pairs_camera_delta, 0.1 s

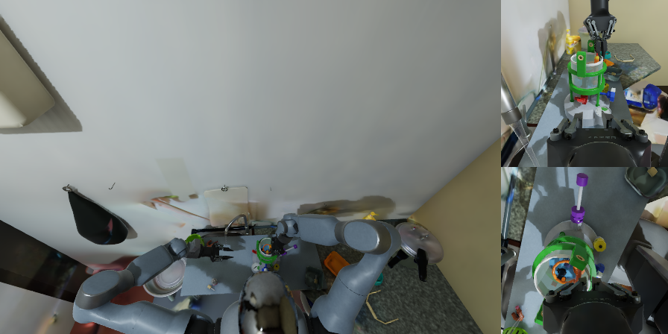R 115 474 1036, -24 74 62, 37 66 -65, 9. L -104 480 1058, 87 28 42, 11 71 -69, 33. Camera 1313, -1 -70 -72

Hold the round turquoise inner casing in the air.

R: position x=+0 y=+0 z=+0 grip=+10 | L: position x=+0 y=+0 z=+0 grip=+1
